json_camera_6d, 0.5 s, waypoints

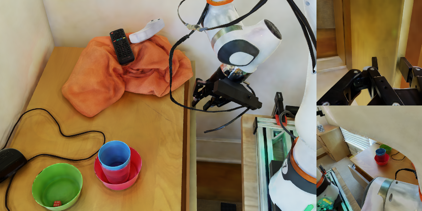R 138 -1 1114, -46 58 67, -88 -35 -31, 40. Camera 774, 0 -68 -74
{"arm": {"position": [0.138, -0.001, 1.114], "rotation": [-0.055, 0.736, -0.675, -0.884, -0.350, -0.310], "gripper": 0.040}}

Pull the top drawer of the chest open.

{"arm": {"position": [0.215, 0.001, 1.111], "rotation": [-0.073, 0.732, -0.677, -0.973, -0.200, -0.112], "gripper": 0.040}}
